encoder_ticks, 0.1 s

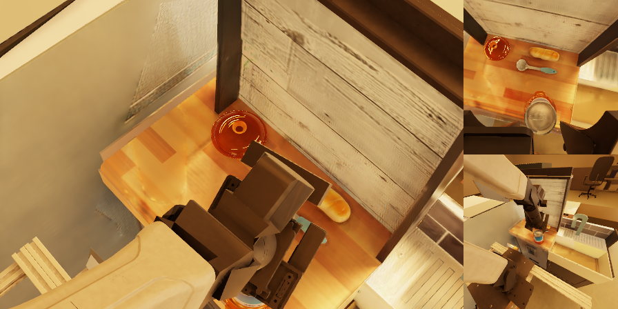R joints 4 78 42 -25 -4 -8, 274 26 106, 46 10 -88, 22 -97 0, 74. Camera 107 -119 806, 33 35 -88, 73 -69 0
2096,2940,2521,1762,2002,1959,74

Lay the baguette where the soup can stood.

2101,2931,2591,1731,1988,1870,74
